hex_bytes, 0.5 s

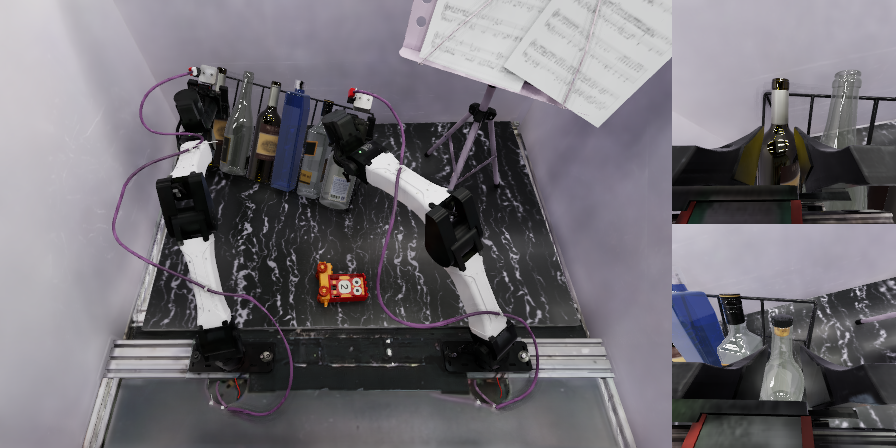R 26 753 726, 13 35 93, 97 14 -19, 53. L -368 751 889, 9 6 99, 98 19 -10, 48. Camera 944, -2 86 51, 100 2 0

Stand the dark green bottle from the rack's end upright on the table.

80D7FC82480280880361C8557F285280A82181C78A
